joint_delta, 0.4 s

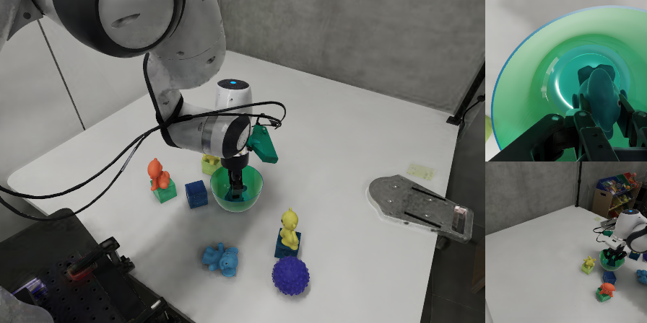R joints -9 47 12 -115 -26 159 -119, 565 51 51, -1 -1 -100, -60 -80 1, 28. Camera 146 -377 718, 53 51 -68, 69 -72 1

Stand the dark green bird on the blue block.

R467423540460515458493472
